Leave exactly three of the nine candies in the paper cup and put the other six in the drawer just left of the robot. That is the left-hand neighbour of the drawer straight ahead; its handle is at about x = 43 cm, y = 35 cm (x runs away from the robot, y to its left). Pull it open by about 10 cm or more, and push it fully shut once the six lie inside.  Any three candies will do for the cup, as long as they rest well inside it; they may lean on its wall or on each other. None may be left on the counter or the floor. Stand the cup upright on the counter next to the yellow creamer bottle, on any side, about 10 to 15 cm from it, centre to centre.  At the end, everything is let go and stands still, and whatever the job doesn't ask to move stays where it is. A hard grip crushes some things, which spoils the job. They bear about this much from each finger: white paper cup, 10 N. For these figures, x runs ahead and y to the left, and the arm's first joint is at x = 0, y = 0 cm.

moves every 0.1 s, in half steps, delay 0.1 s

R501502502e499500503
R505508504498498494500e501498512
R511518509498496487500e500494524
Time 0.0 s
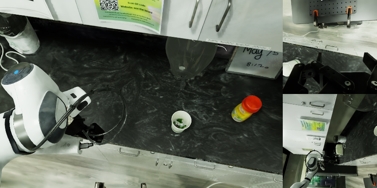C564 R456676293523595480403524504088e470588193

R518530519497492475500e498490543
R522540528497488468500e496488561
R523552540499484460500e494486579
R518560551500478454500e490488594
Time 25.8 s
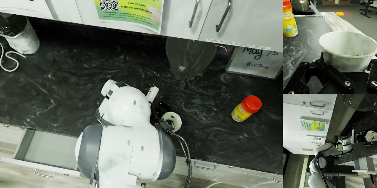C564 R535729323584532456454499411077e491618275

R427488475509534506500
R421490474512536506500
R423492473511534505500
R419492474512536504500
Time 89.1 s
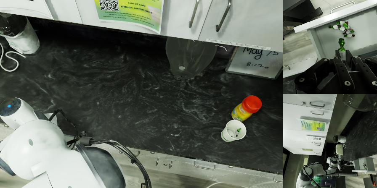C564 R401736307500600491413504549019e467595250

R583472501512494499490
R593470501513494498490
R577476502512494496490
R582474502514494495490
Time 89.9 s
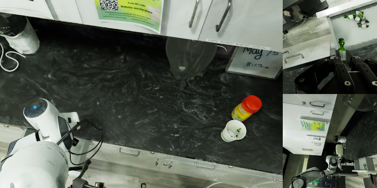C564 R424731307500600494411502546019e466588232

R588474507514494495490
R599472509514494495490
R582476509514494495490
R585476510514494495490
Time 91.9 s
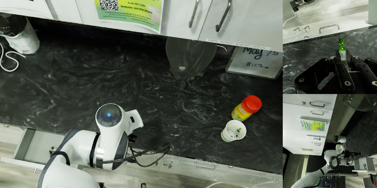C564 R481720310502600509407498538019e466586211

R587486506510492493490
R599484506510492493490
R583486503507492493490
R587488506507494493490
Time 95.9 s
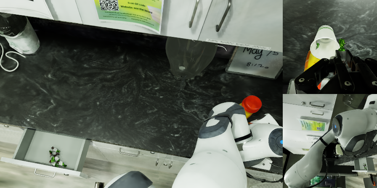C564 R594714315506594534402500519019e504595238

R543508509
R537506508502496499490
R535506508
R533506506
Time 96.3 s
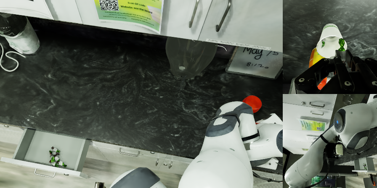C564 R598715315507594534402500518019e507597239

R533506506
R527506508
R522506507
R515506507
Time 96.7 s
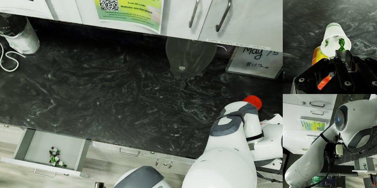C564 R601715315507593535402500518019e508598240

R512506506
R511506505
R511506505
R507504503
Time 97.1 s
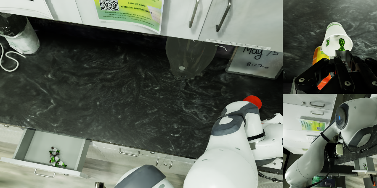C564 R602715316506593535402500517019e509598241

R504502502
hold
hold
hold
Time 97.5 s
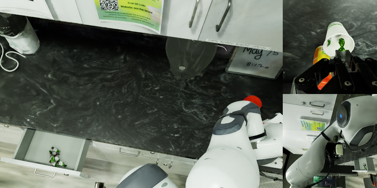C564 R603716316506593535401500517019e510599241

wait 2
R499516506485500503490
R502534513472500505490
R508548521461502507490
R512556528457504505490
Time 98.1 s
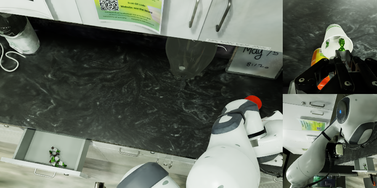C564 R602717317503596529401499515019e511601243

R517560527459506504490
R522558524462506502490
R523554518468506500490
R524548513474504498490
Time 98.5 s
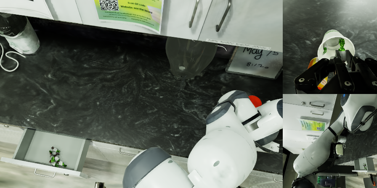C564 R601725320499599511401498515019e514607251

R520536508482504498490
R518532505486504497490
R514524503488504496490
R511520502489506495490
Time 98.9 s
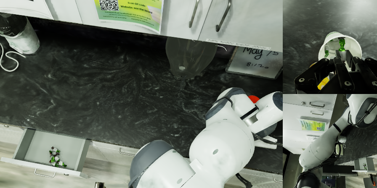C564 R603731321498600504401497515019e517613256

R509514503489506495490
R508514502492504496490
R508514502494504495490
R509516499494504495490
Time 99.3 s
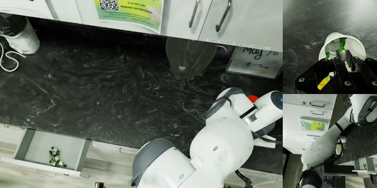C564 R603734322498600502401497515019e518615258

R509516499494504495490
R510510500495504493490
R511506502495504493490
R511502502495504493490
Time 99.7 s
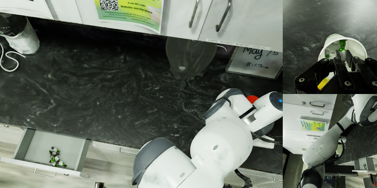C564 R603736321497600501401497515019e519616258

R511500502495504493490
R511500502495504493490
R510500500495504493490
R508500502497504495490
R505502504
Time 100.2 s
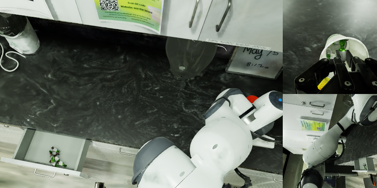C564 R604736321498600500401498516019e519616259

R504502502
hold
hold
R502500499502500499514
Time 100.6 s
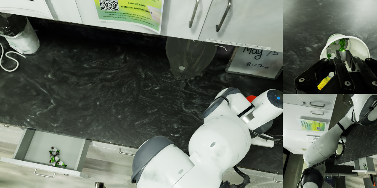C564 R604736322499600499402499517019e518616260

R500500500502500499508
R498500501502500499508
hold
R496500498
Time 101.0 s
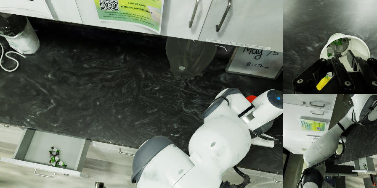C564 R605736322500600500402500517026e518616260

R496500498
R494500499
R494500499
R494500499
R494498499
R496478498
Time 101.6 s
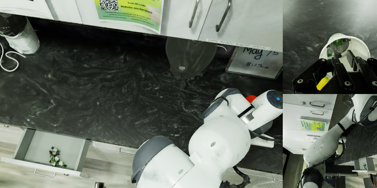C564 R605736322500600500402500517026e518616259

R496456498503500501500
R497436495507500500500
R494422492512500499500
R490418482519498499500
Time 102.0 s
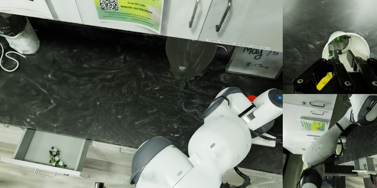C564 R605732323502600502402501518026e517614258

R487418477524498500500
R485420474533496499500
R481420472540496499500
R478420469547496497500
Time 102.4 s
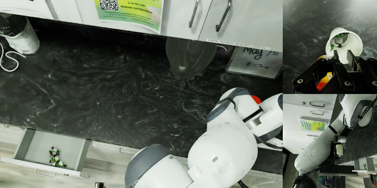C564 R606721321504599513402502519026e514607251

R477420467548496496500
R476440473535496495500
R477460482519494496500
R480478492510494498500
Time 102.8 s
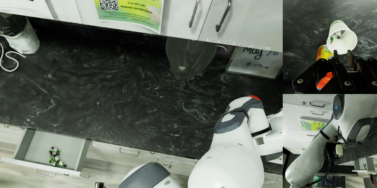C564 R606712317506595532402500519026e511600242

R484490501507494500500
R491494504506496501500
R496494501504496499500
R499492498
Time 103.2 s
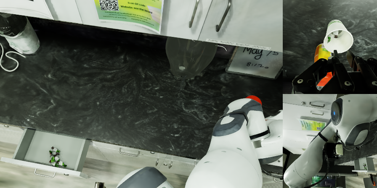C564 R603711317506594534402500518026e509598240

R499492498
R499494498
hold
hold
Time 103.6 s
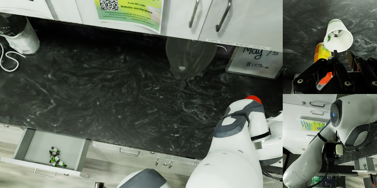C564 R604710316506593536401500517026e509598239

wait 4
R491504508e499502503
R468512527497494502500e497502509
R427524556491486504500e490502517
R380538586485478503500e482502527
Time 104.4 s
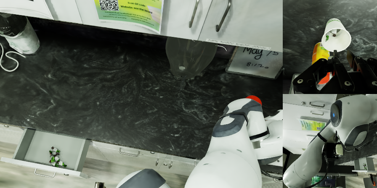C564 R601711318505593536401500515026e508597239

R329550611478470503500e475504537
R283562626472466502500e466504546
R244568629470460499500e459506550
R315552587476472497500e470506538
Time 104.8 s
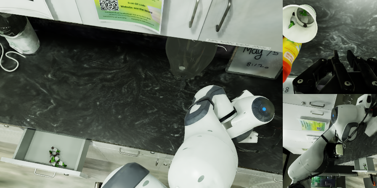C564 R574717335497596527400498497026e504597243

R295554576478468493500e466506538
R265560565478460489500e458506541
R203568563474448484500e447508546
R269554546481462486500e456508538
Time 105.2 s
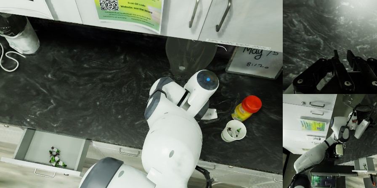C564 R538724348495599514403498476026e498597249

R244552531486458483500e450508537
R232550506490452478500e442506533
R302540499493464483500e459506526
R258540481495458482500e447506525
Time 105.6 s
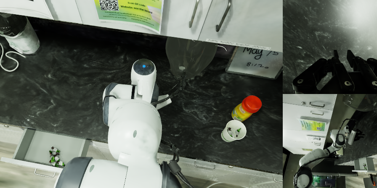C564 R495731352500600505413502451026e489598253

R236538457501450480500e440506522
R301532463501462484500e454506518
R271532437504456485500e444504514
R264528416509450484500e439504511
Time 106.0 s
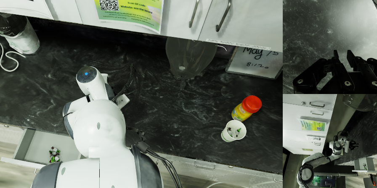C564 R456736346507600504429508431026e480598256

R238528385514442485500e432504508
R305522409510460490500e449504507
R318518395513460494500e450504501
R335514393515458497500e453504499
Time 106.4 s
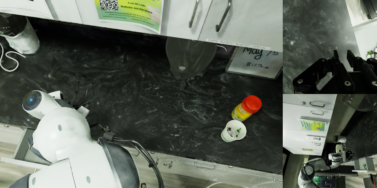C564 R420739329511599511451515414026e471598256

R331514376518454497500e452504497
R338514364516458501500e451504495
R363510376514464503500e457502494
R399506404512472504500e467502494
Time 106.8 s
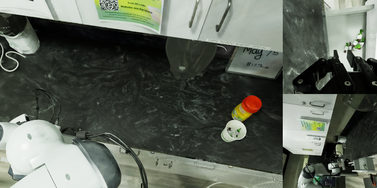C564 R395741309509598520474522406026e464598254

R436504442509482503500e480504499
R467504477505492504500e491504504
R484502501
R491502511503504505500
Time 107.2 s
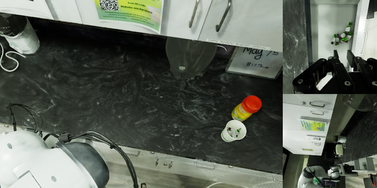C564 R386741297506597524485525404026e460597253

R492502513503504505500
R494502512502504503500
R495502513
R495502511
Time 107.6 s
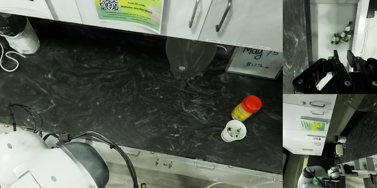C564 R385741298505597524485525404026e460597253

R495502511
R493502507
R493502505
R494502502
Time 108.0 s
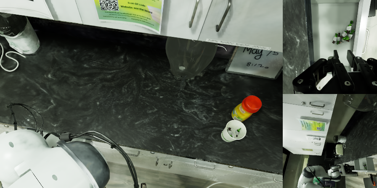C564 R385741299505597525483525405026e461598253

hold
hold
hold
hold
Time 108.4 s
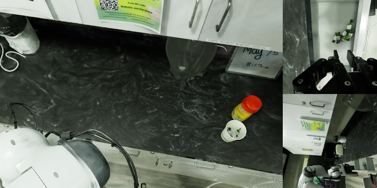C564 R384741299504597525483525405026e461598254

hold
hold
R504498502
R504498502
R496516481515500497474
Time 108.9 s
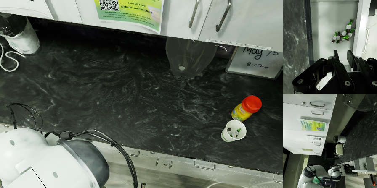C564 R384742299504597525483525405026e460598254

R490534458528500495474
R490534454525500495476
R489544439529500492486
R489546439533502492495
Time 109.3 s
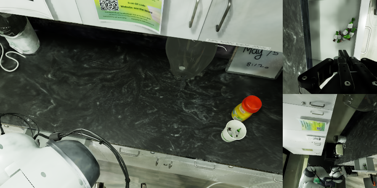C564 R382745294505593535485536408003e455599254

R495540455527502493500
R493548449530502494500
R493554449534502493500
R497546461525502495500
